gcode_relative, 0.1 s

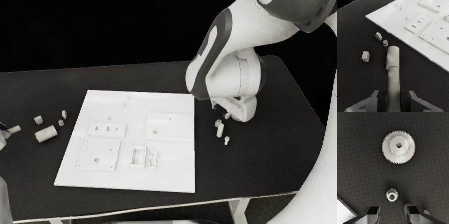R 491 -208 73, 0 0 -100, -81 -59 0, 31. L 428 414 101, 25 -41 -88, -83 -55 2, 14. Camera -122 3 726, 69 -5 -73, -7 -100 0

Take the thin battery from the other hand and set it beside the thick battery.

T1 G91 G1 X-0.2 Y0.0 Z-2.3 A0.0 B0.0 C0.0 S31.0
T2 G91 G1 X0.2 Y-0.1 Z-6.7 A0.0 B0.0 C0.0 S0.0
